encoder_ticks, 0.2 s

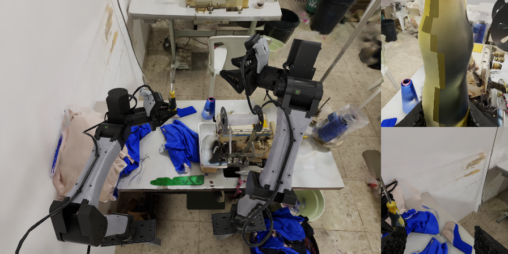R joints -20 94 136 -75 -65 -29, 339 -175 523, 64 73 -23, 75 -66 -2, 60. L joints -12 81 72 -14 58 20, 339 0 349, 30 -93 -21, -95 -30 -1, 29. Camera -101 -34 946, 52 -3 -85, -9 -100 -2
1820,3116,3599,1195,1312,1717,60,1909,2964,2864,1892,2703,2272,29

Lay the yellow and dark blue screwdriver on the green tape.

1816,3131,3596,1236,1320,1743,60,1933,2989,2951,1501,2736,2583,0
